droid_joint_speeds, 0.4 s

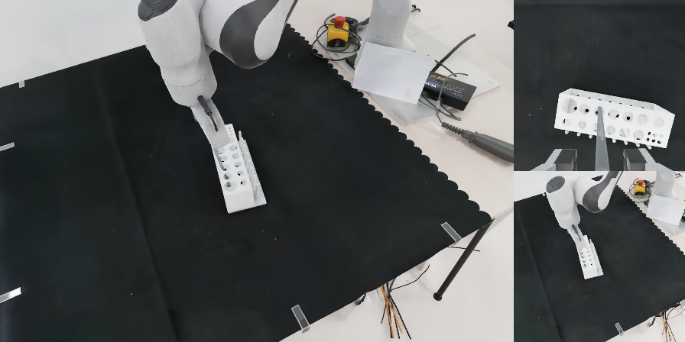R joints 10 34 8 -86 -2 115 63, 655 200 235, -11 1 -99, 0 -100 -1, 33. Camera 763 700 748, -23 -55 -81, -90 44 -4

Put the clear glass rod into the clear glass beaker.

[0.00, 0.00, 0.00, 0.00, 0.00, 0.00, 0.00, 0.56]
